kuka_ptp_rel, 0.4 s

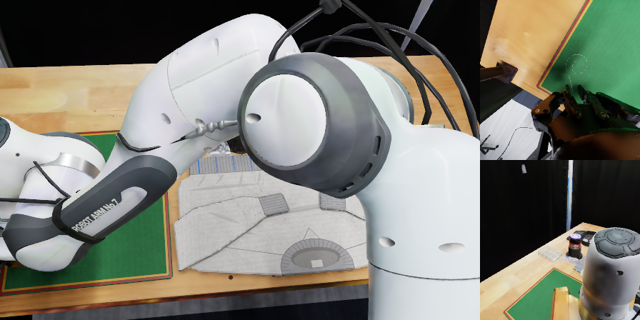R joints 4 48 50 -111 -54 135 -133, 371 476 24, -1 1 -100, 60 -80 -2, 23. Camera -8 214 856, 57 -10 -81, -6 -100 8

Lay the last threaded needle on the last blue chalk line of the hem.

PTP_REL {A1 0.40, A2 -0.28, A3 -0.42, A4 0.07, A5 0.51, A6 0.16, A7 -0.43}
GRIP(22.7)
